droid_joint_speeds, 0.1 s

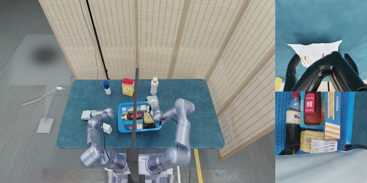R joints 89 -68 8 -110 14 61 -44, 453 -82 184, -6 34 -94, 98 17 0, 90, tips -17 76 135, -24 151 141, -29 79 91, -40 82 72, -55 80 61. L joints -59 -107 -38 -35 -31 81 42, 429 439 19, 51 -5 -86, 10 99 0, 92, tips 20 75 136, 33 153 138, 32 78 86, 43 81 68, 57 78 58. Camera -175 -21 1325, 56 3 -83, 3 -100 -1

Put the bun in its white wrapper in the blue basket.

[-0.66, 0.27, -0.18, -0.42, -0.92, 0.19, 0.36, 0.07, 0.000, 0.000, 0.000, 0.000, 0.000, 0.000, 0.000, 0.000, 0.000, 0.000, 0.000, 0.000, 0.000, 0.000, 0.000, -0.02, 0.00, -0.02, 0.07, -0.02, -0.03, 0.09, 0.14, 0.000, 0.000, 0.000, 0.000, 0.000, 0.000, 0.000, 0.000, 0.000, 0.000, 0.000, 0.000, 0.000, 0.000, 0.000]
